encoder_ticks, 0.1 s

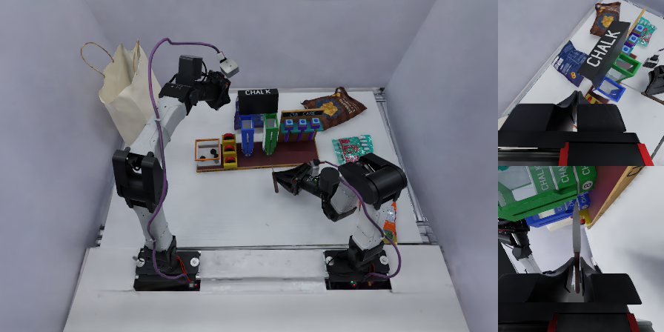R joints 24 109 15 83 -27 96, 278 -60 94, 61 77 -19, -28 -2 -96, 12. L joints -15 107 103 -32 30 24, 481 109 263, 55 -65 -52, -79 -61 -6, 0. Camera -171 40 954, 49 0 -87, -1 -100 0
2318,3292,2215,2989,1740,3143,12,1882,3268,3217,1687,2386,2325,0

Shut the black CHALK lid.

2318,3292,2215,2989,1740,3143,0,1896,3319,3261,1672,2446,2339,0
